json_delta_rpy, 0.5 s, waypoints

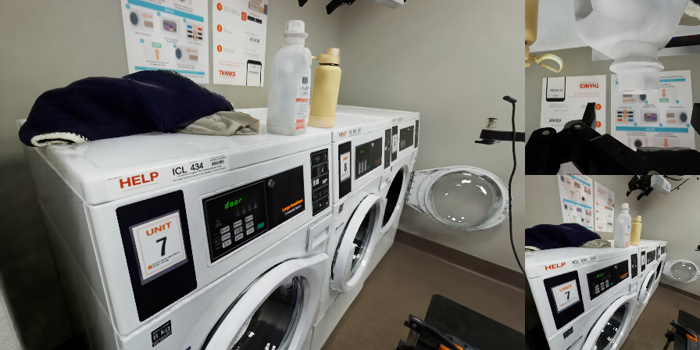R 598 -185 322, 85 -26 -46, 30 96 0, 85. Camera 207 445 136, 60 -73 -34, -76 -65 6

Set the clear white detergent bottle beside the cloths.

{"arm": {"position": {"x": 67.6, "y": -15.0, "z": -36.8}, "rotation": {"roll": -0.3, "pitch": 0.0, "yaw": 0.0}}}
